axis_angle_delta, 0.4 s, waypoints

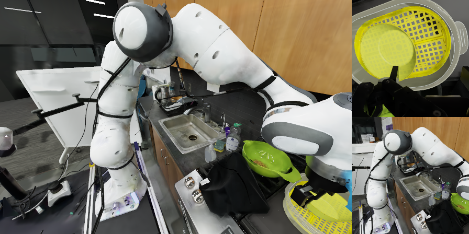R 494 -438 346, 29 -8 -95, -92 27 -30, 88. Camera 38 -426 760, 40 78 -47, 88 -48 -4

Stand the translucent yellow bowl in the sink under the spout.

position: 1.0 -0.9 -1.0; rotation: -0.43 -0.82 0.37 1.6
